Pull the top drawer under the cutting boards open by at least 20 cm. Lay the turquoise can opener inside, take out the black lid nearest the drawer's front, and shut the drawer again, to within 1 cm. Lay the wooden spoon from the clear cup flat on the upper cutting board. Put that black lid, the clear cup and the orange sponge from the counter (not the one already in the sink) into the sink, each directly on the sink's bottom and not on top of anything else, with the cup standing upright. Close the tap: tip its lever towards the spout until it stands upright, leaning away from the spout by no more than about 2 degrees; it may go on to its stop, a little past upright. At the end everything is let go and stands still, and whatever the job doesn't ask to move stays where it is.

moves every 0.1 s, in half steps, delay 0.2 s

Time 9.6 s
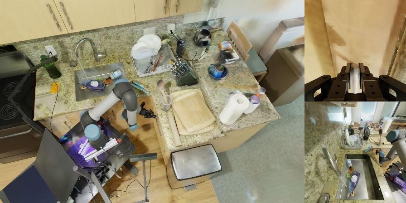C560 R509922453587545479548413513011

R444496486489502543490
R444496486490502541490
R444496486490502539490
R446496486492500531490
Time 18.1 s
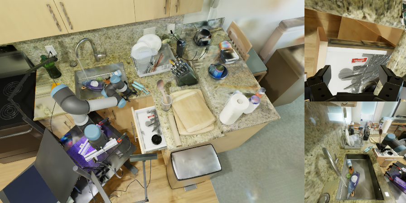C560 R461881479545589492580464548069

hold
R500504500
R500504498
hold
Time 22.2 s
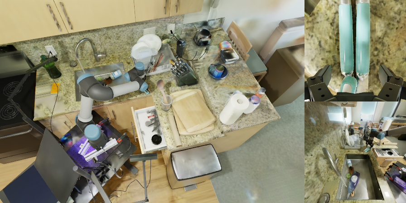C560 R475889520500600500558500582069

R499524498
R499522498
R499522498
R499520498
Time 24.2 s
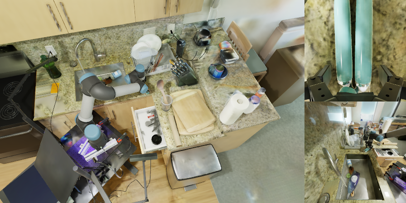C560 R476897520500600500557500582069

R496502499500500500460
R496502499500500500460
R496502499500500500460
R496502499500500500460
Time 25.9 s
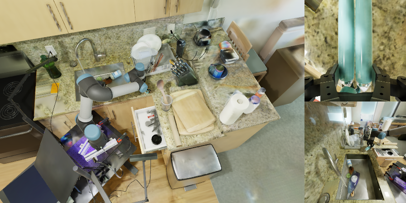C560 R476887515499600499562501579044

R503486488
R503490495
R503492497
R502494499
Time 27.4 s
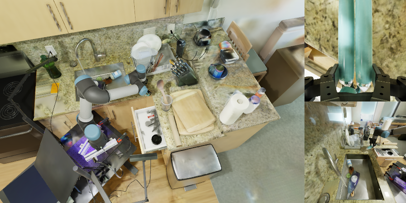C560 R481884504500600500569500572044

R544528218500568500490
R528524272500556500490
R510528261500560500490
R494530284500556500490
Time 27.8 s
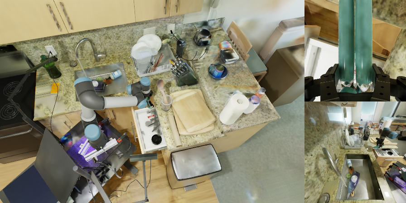C560 R490887469500600500587500549044

R487526319500548502490
R485520372500534502490
R489514423500520502490
R492508459500510500490
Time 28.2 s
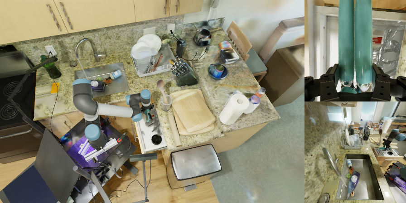C560 R490890448500600500595500531044

R497504481
R498502491
R499502496
hold
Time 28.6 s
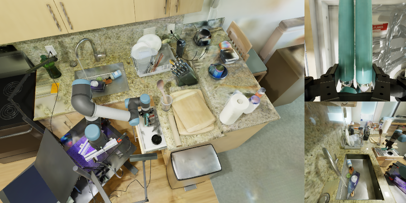C560 R489891441500600500597500525044

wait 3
R503516503
R510558502
R514612503
R512666503
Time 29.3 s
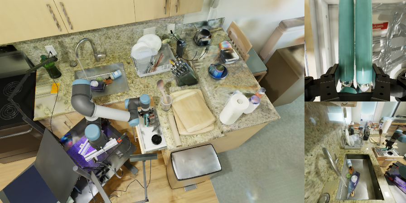C560 R489891440500600500597500525044

R501698502
R490700499
R484668500
R484618500
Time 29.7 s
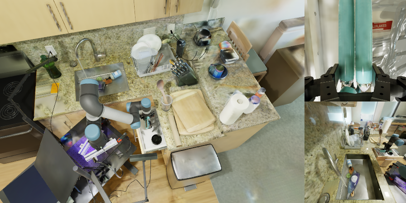C560 R491908440501600500597499525044

R488572499
R492540500
R494520500
R496512501
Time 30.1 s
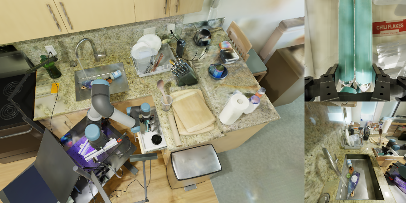C560 R489924440501600500597499525044

R498506501
R498504501
hold
hold
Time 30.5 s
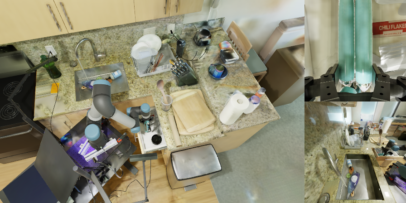C560 R489926440500600500597500525044

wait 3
R500506500
R500510500
R502514500
R502514500
R500512500500500500514
R500508498500500500513
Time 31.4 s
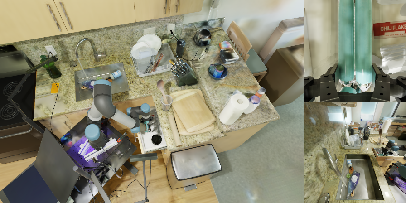C560 R489927440500600500597500525044

R500504498500500500513
R500502498500500500513
R500480498500500500509
R500460500
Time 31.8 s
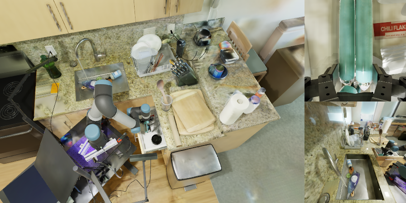C560 R489928440500600500597500525053

R500426500500500500472
R502396499500500500472
R502390499500500500472
R502392499
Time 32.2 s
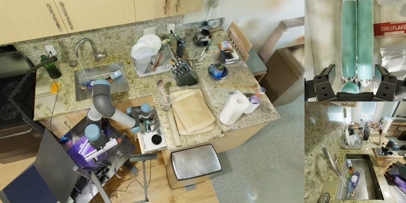C560 R488924440499600500597501525057

R502420499500500498487
R504446499
R504468499
R504482499
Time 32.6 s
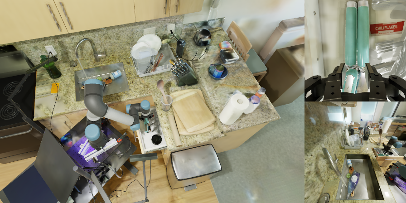C560 R488912440499600500597501525029

R504488499
R504492499
R504494499
R504496499
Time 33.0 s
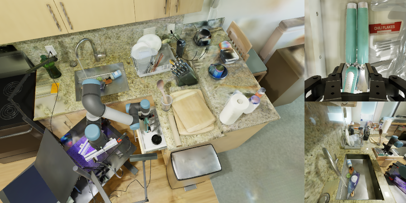C560 R488910440499600500597501525029

hold
hold
hold
hold
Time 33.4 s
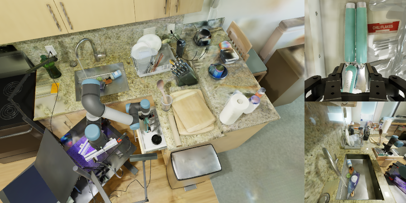C560 R489909440500600500597500525029

hold
R510504478
R538510415
R566518333
R580526260
R566522292
R553524278
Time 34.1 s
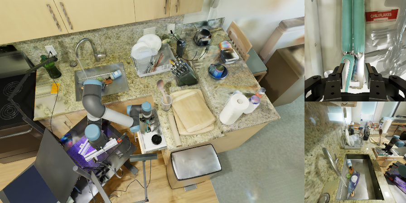C560 R493910431500600500597500525029

R535520315
R521516363
R510512412
R504508452
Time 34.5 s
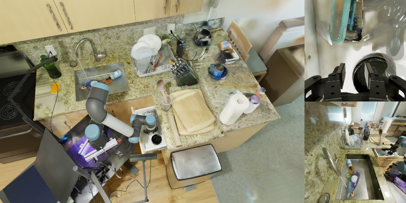C560 R501912403500600500597500525029

R502506478
R501504490
R501504496
hold
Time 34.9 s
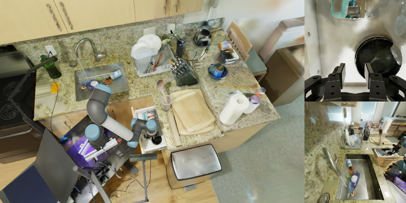C560 R501913397500600500597500525029

hold
R499500504
R499498504
R499498504
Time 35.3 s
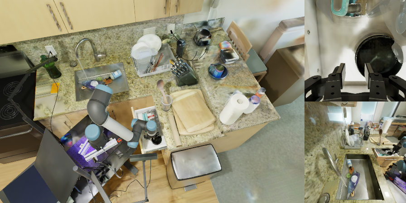C560 R501914397500600500597500525029

R499498504
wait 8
R500512502
R501522502
R499522504
R499530504
R499532506
R499532506
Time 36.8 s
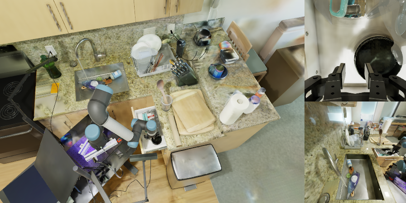C560 R502915397500600500597500525029

R499532506
R499532504
R499530504
R497528503
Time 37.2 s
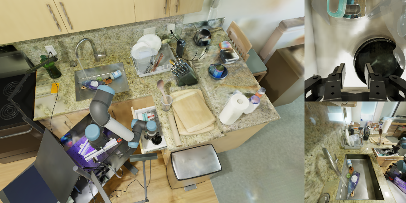C560 R502918398500600500597500525029

R497526503
R498526501
R498524501
R498522501
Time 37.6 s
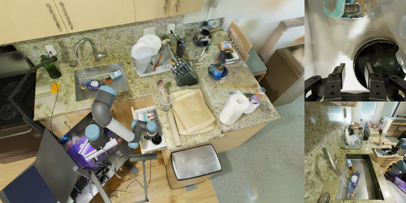C560 R502921398500600500597500525029

R498522501
R498520501
R498516501
R498516501
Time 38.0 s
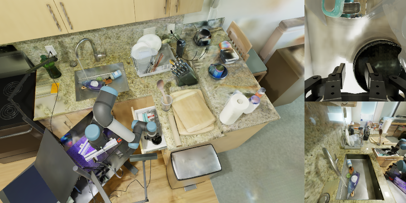C560 R502923398500600500597500525029

R498514501
R498514501
R498514501
R498514501
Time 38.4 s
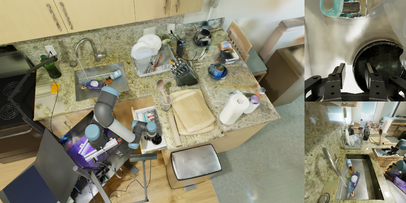C560 R502924398500600500597500525029

R496514501
R496514501
R496514501
R498514501
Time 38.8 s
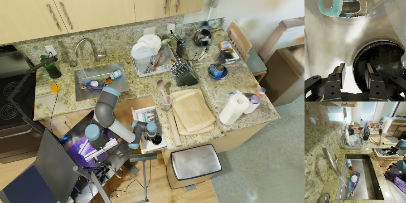C560 R502925398500600500597500525029

R498514501
R498514501
R498512501500500502470
R498510501500500502470
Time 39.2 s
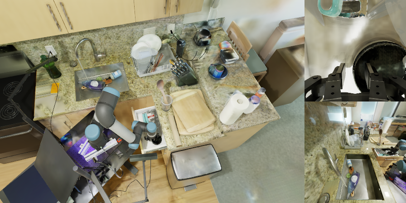C560 R502926398500600500597500525029

R498506501500500502470
R498504500500500500471
R498504500500500500485
R498504500500500500493
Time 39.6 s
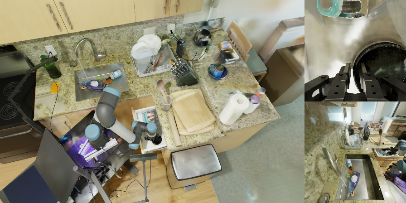C560 R502926398500600500597500525011

R498504500500500500493
R498502500500500500493
hold
R498502500
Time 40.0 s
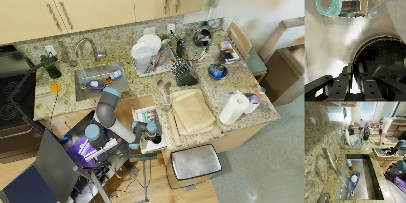C560 R502927398501600500597499525007

R496502499
R496502499
R490484498
R484464498
R475426510
R470392521
R453380554
R438378581
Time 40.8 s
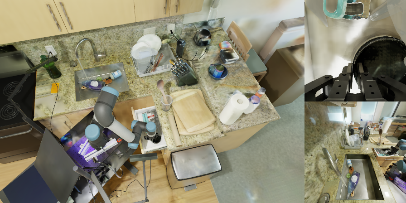C560 R500921399500600500597500525007

R424384604
R414388618
R430416594
R429418597
